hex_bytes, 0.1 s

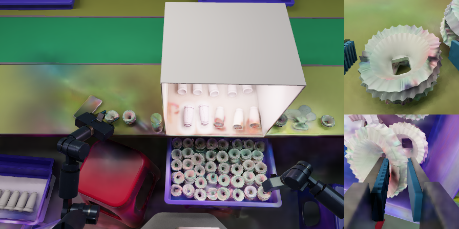R 476 1306 242, -15 98 -10, 96 17 20, 14. L -316 1106 564, 39 57 72, 87 4 -50, 75. Camera 1158, -1 89 46, 100 1 0

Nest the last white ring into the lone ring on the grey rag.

8158756C87BD866963FFF81180D77A800800800323
